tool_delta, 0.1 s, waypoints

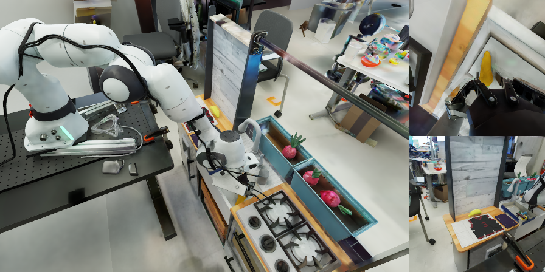R 165 881 458, 23 96 -14, -83 27 49, 47. Camera 811, 0 74 68, 100 0 0

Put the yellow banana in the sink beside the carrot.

R503501489498499500501
